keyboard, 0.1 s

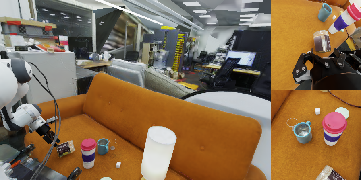R -483 715 744, 68 72 -12, 30 -42 -85, 87. Camera 791, 3 34 94, 100 -8 0

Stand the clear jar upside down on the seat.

-
